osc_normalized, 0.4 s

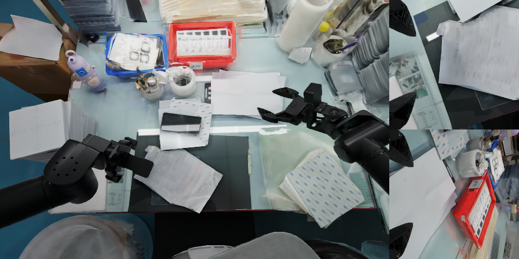R 551 -241 101, 60 59 -54, 71 -71 0, 92. L 330 275 89, 1 4 -100, -92 40 0, 92. Camera 211 26 849, 29 1 -96, -4 -100 -2

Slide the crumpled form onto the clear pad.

done
